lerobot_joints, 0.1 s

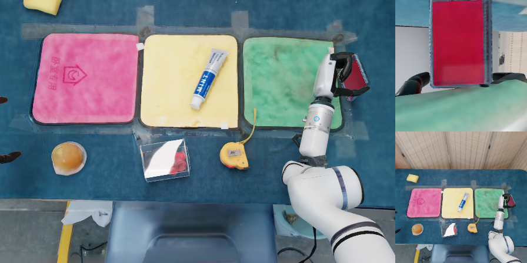R joints 68 -123 -51 -39 27 76 -94, 512 -416 124, 25 -93 -28, 97 26 2, 85, tips -13 76 143, -19 147 150, -26 80 94, -40 82 78, -56 83 70. L joints -4 -64 -5 -103 85 86 8, 334 372 225, 48 -51 -71, 85 7 52, 101, tips 17 70 144, 29 160 145, 28 79 83, 42 83 73, 66 78 80. Camera 149 1 871, 27 -2 -96, -1 -100 1
{"right_j1.pos": 67.8, "right_j2.pos": -122.9, "right_j3.pos": -51.0, "right_j4.pos": -38.5, "right_j5.pos": 26.9, "right_j6.pos": 76.5, "right_j7.pos": -94.5, "right_grip.pos": 83, "right_thumb_x.pos": -12.9, "right_thumb_y.pos": 75.6, "right_thumb_z.pos": 143.5, "right_index_x.pos": -19.1, "right_index_y.pos": 146.7, "right_index_z.pos": 150.4, "right_middle_x.pos": -26.1, "right_middle_y.pos": 80.1, "right_middle_z.pos": 93.5, "right_ring_x.pos": -39.6, "right_ring_y.pos": 82.2, "right_ring_z.pos": 78.3, "right_little_x.pos": -56.0, "right_little_y.pos": 82.9, "right_little_z.pos": 70.1, "left_j1.pos": -4.2, "left_j2.pos": -64.0, "left_j3.pos": -5.3, "left_j4.pos": -103.4, "left_j5.pos": 85.2, "left_j6.pos": 85.7, "left_j7.pos": 8.1, "left_grip.pos": 100, "left_thumb_x.pos": 16.9, "left_thumb_y.pos": 69.7, "left_thumb_z.pos": 143.8, "left_index_x.pos": 28.7, "left_index_y.pos": 159.7, "left_index_z.pos": 144.5, "left_middle_x.pos": 27.7, "left_middle_y.pos": 78.8, "left_middle_z.pos": 83.3, "left_ring_x.pos": 42.1, "left_ring_y.pos": 83.1, "left_ring_z.pos": 72.8, "left_little_x.pos": 65.9, "left_little_y.pos": 78.4, "left_little_z.pos": 79.7}

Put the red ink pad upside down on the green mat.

{"right_j1.pos": 69.2, "right_j2.pos": -126.3, "right_j3.pos": -49.4, "right_j4.pos": -36.8, "right_j5.pos": 28.5, "right_j6.pos": 77.4, "right_j7.pos": -97.6, "right_grip.pos": 67, "right_thumb_x.pos": -12.9, "right_thumb_y.pos": 75.2, "right_thumb_z.pos": 143.7, "right_index_x.pos": -19.0, "right_index_y.pos": 147.1, "right_index_z.pos": 150.3, "right_middle_x.pos": -26.1, "right_middle_y.pos": 80.1, "right_middle_z.pos": 93.5, "right_ring_x.pos": -39.6, "right_ring_y.pos": 82.2, "right_ring_z.pos": 78.3, "right_little_x.pos": -56.0, "right_little_y.pos": 82.9, "right_little_z.pos": 70.1, "left_j1.pos": -4.2, "left_j2.pos": -64.0, "left_j3.pos": -5.3, "left_j4.pos": -103.4, "left_j5.pos": 85.2, "left_j6.pos": 85.7, "left_j7.pos": 8.1, "left_grip.pos": 100, "left_thumb_x.pos": 16.9, "left_thumb_y.pos": 69.7, "left_thumb_z.pos": 143.8, "left_index_x.pos": 28.7, "left_index_y.pos": 159.7, "left_index_z.pos": 144.5, "left_middle_x.pos": 27.7, "left_middle_y.pos": 78.8, "left_middle_z.pos": 83.3, "left_ring_x.pos": 42.1, "left_ring_y.pos": 83.1, "left_ring_z.pos": 72.8, "left_little_x.pos": 65.9, "left_little_y.pos": 78.4, "left_little_z.pos": 79.7}
